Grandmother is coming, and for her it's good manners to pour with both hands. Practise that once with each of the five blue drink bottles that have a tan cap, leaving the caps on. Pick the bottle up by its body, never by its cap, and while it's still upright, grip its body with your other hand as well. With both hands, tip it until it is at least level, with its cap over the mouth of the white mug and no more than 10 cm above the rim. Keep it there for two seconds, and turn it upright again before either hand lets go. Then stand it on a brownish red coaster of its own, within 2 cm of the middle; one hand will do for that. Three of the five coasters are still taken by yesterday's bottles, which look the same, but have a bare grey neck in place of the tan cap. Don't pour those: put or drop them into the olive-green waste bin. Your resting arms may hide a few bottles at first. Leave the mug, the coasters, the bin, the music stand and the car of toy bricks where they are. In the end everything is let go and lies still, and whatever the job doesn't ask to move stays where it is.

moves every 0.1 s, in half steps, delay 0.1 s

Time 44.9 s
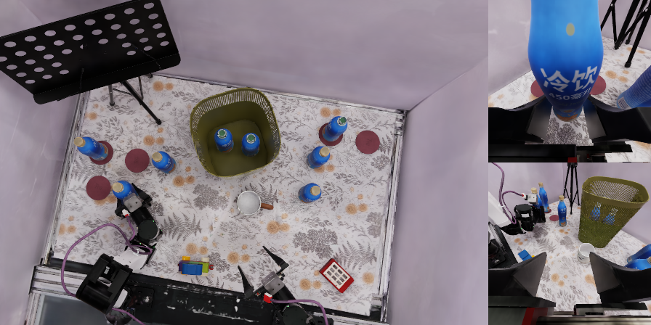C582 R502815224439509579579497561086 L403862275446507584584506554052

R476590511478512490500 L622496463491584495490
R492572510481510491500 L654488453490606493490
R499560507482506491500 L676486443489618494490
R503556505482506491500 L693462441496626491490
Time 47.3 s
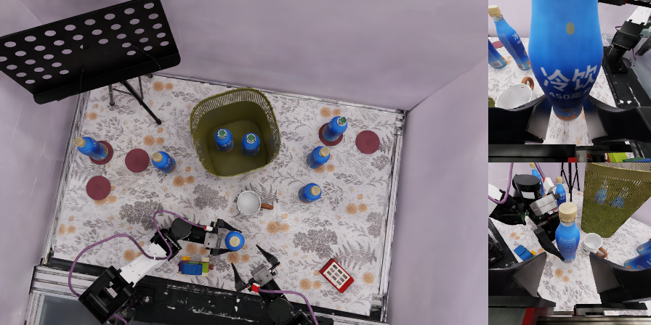C582 R500825226443519580581500558086 L497848233598509480480497402052

R500496500 L504482500504506494490
R500494500 L502490499
R500496500
hold
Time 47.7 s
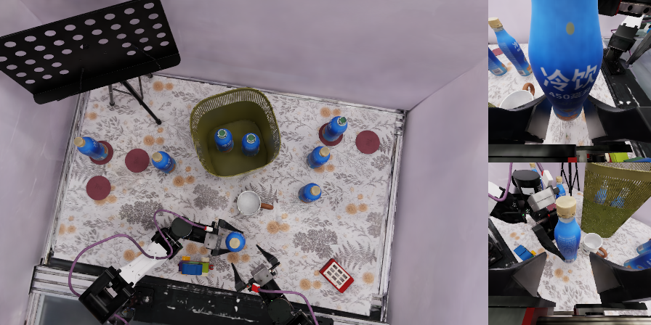C582 R500825226443519580581500558086 L497846233597508477477499403052

hold
hold
hold
hold
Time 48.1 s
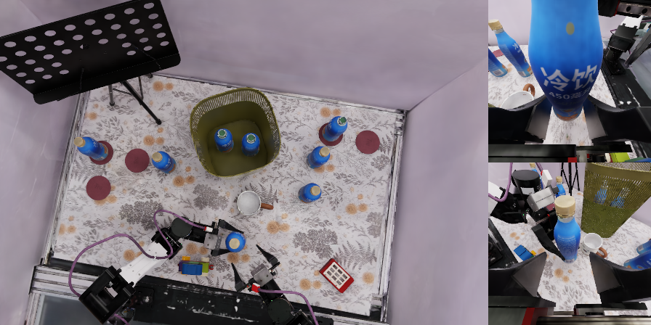C582 R500825226443519580581500558086 L497846233597507477477500403052

hold
hold
R493500510502500499488
R486502517502500499488
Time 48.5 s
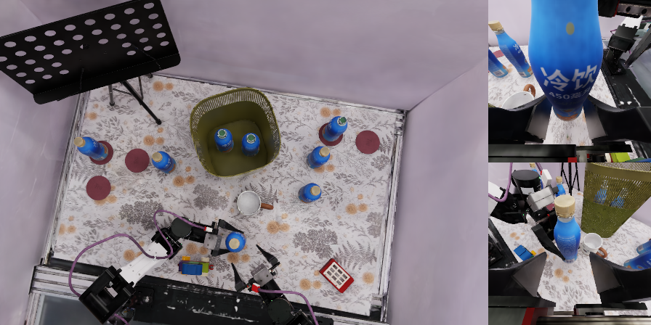C582 R499825226443518580581500558084 L497846233597507477477500403052

R472508539501500497491
R456514558
R454510563
R455492560506498499500
